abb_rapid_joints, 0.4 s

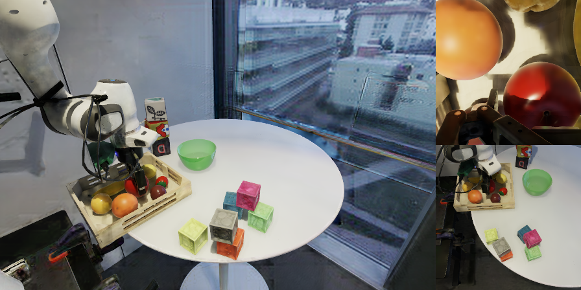R joints 11 9 6 -154 -3 164 29, 394 120 36, 0 0 -100, 16 99 0, 88. Camera 182 -487 510, 60 63 -48, 72 -69 -1
MoveAbsJ [10.5,9.1,6.0,-154.1,-2.5,163.9,29.3], vmax, fine, tool0;
g_MoveTo 87.8;

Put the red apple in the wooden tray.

MoveAbsJ [10.0,0.2,7.0,-154.6,0.5,155.2,27.1], vmax, fine, tool0;
